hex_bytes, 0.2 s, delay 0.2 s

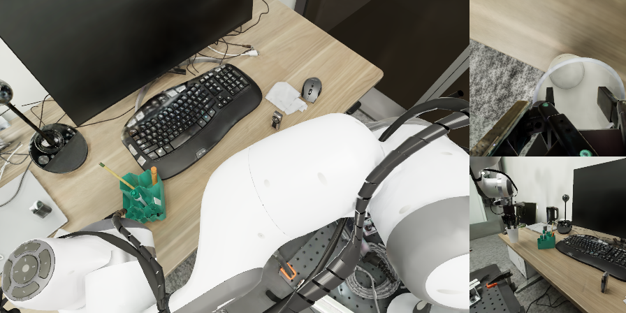R -247 724 39, -2 100 0, 35 1 94, 52. Camera 857, 1 89 45, 100 -1 0

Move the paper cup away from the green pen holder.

80AA7581B6C793DA4F6A7
